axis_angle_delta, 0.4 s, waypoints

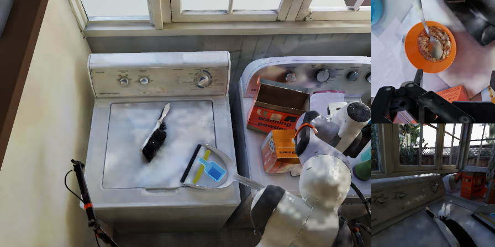R 643 -284 169, 24 -13 -96, -83 50 -27, 85. Camera 16 155 1239, 46 11 -88, 24 -97 0

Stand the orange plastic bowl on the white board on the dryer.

position: 0.0 -0.2 0.0; rotation: -0.42 0.74 -0.53 1.1
